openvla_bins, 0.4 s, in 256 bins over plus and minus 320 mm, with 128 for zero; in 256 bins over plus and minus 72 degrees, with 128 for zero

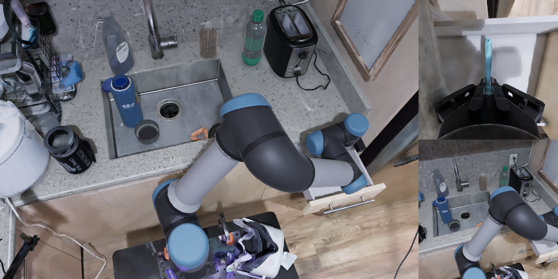R 461 75 1298, -2 43 90, 24 88 -42, 10. Camera 1251, 0 -49 -87

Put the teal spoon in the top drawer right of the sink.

128 131 133 128 128 128 1
